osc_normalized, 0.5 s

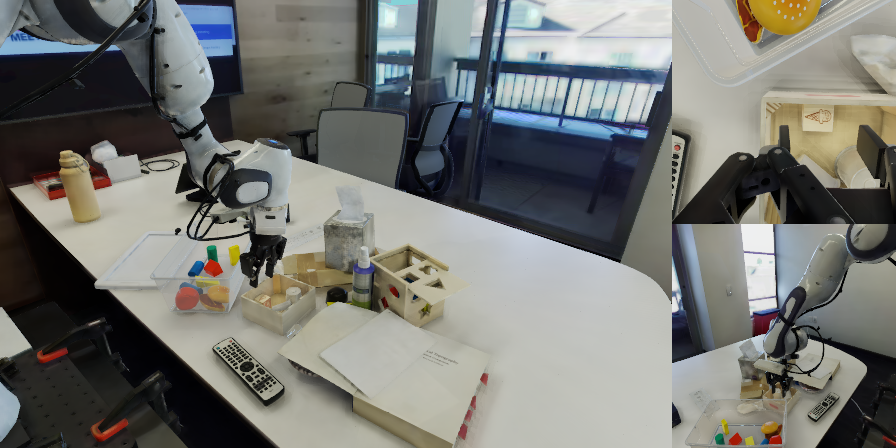R 578 89 95, -8 16 -98, 99 13 -5, 53. Camera 41 -599 649, 69 58 -43, 64 -77 -1

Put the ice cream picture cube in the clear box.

[0.019, 0.006, -0.136, 0.004, 0.002, 0.019, -0.20]
